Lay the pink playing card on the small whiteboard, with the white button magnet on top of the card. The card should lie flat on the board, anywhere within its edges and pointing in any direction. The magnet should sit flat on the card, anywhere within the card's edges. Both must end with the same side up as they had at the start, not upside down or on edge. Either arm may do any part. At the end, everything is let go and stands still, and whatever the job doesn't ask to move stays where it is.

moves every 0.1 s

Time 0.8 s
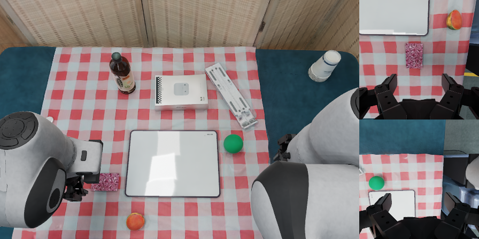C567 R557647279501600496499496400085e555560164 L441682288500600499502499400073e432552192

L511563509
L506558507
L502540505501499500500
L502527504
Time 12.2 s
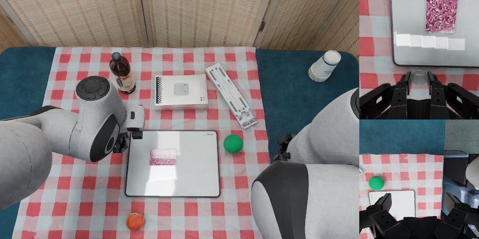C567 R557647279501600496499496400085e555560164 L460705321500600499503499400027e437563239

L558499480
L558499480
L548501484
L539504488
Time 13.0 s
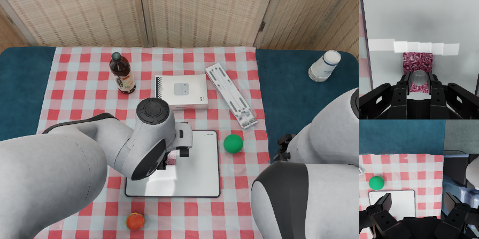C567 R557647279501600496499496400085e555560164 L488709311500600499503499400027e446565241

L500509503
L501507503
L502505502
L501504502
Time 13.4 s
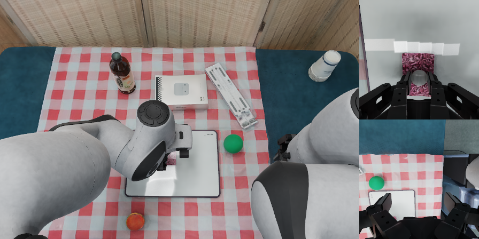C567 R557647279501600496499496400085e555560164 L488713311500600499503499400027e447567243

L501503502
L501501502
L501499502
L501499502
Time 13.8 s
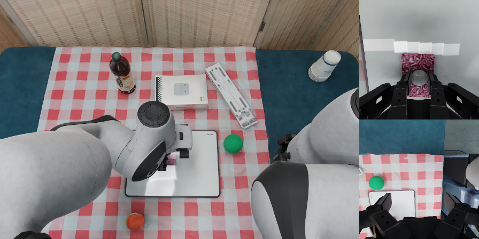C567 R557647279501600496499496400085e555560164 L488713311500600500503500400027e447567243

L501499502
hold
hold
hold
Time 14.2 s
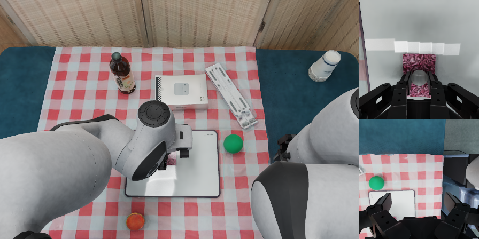C567 R557647279501600496499496400085e555560164 L488713312500600500503500400027e447567243

L500500500500500500514
L500499500500500500513
L500499500500500500513
L500498500500500500505
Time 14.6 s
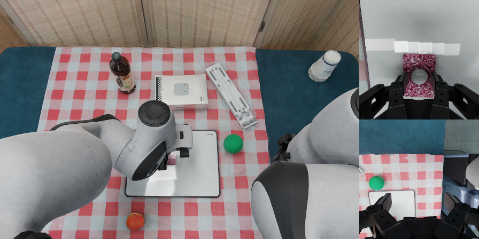C567 R557647279501600496499496400085e555560164 L488713312500600500503500400040e447567243

L500491500
L500483500
L499468499
L499459498
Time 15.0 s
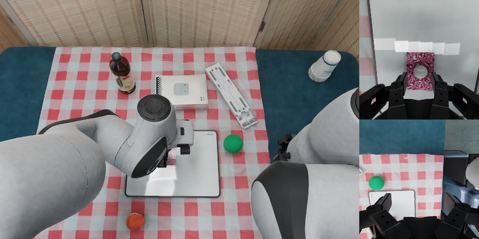C567 R557647279501600496499496400085e555560164 L488704312500600500503500400039e446564238

L499455498
L500457498
L500471498
L500480499
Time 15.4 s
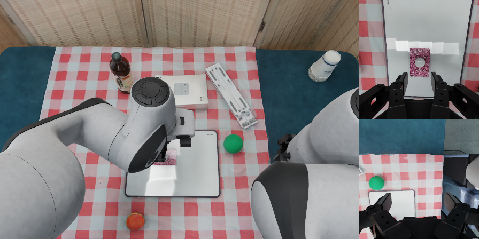C567 R557647279501600496499496400085e555560164 L488689312499600500503500400039e443558228

L499493500
L500498500
hold
hold
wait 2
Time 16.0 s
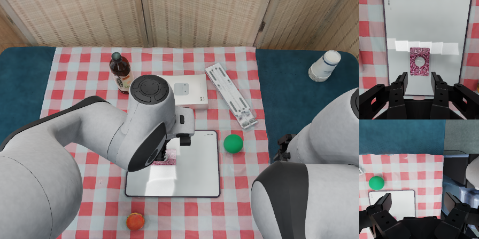C567 R557647279501600496499496400085e555560164 L488688312500600500503500400039e442558227

hold
hold
hold
hold
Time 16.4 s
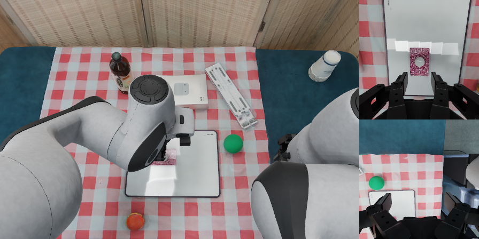C567 R557647279501600496499496400085e555560164 L488688312500600500503500400039e442558227

hold
hold
hold
hold
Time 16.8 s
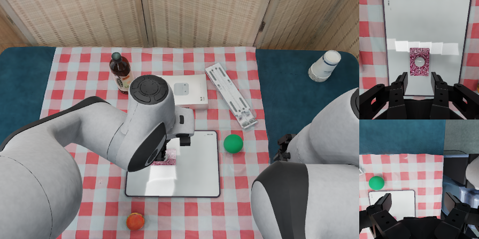C567 R557647279501600496499496400085e555560164 L488688312500600500503500400039e442558227

hold
hold
hold
hold
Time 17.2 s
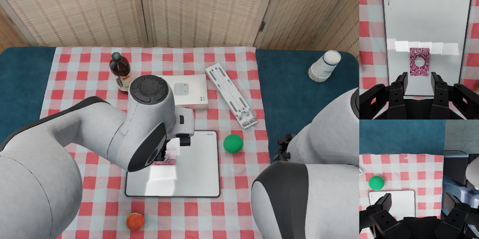C567 R557647279501600496499496400085e555560164 L488688312500600500503500400039e442558227

done
